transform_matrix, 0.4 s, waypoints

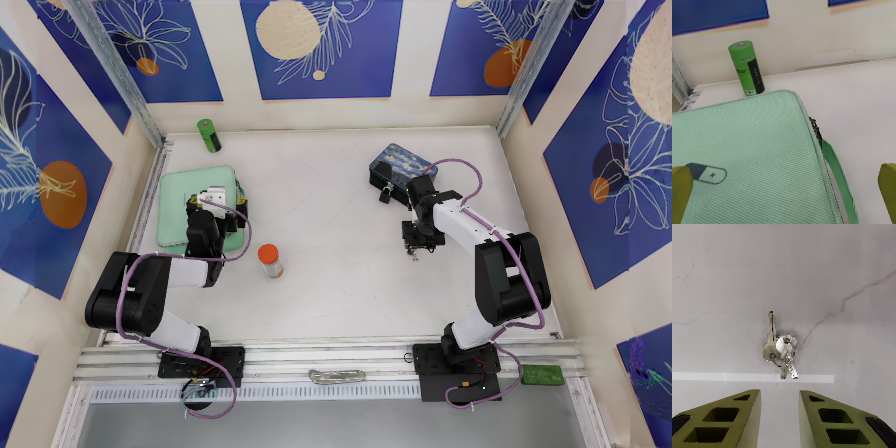R 285 -239 66, 17 2 -99, 0 -100 -2, 17. L 394 285 140, 97 7 -22, 3 -99 -14, 93. Camera -186 -37 961, 52 1 -86, -1 -100 -2
right matrix: 0.986 -0.002 0.168 0.285 -0.005 -1.000 0.015 -0.239 0.168 -0.016 -0.986 0.066; gripper: 0.017
left matrix: 0.226 0.035 0.974 0.394 -0.133 -0.989 0.066 0.285 0.965 -0.145 -0.218 0.140; gripper: 0.093

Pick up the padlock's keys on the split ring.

right matrix: 1.000 0.000 0.012 0.263 0.000 -1.000 -0.009 -0.234 0.012 0.009 -1.000 0.058; gripper: 0.016
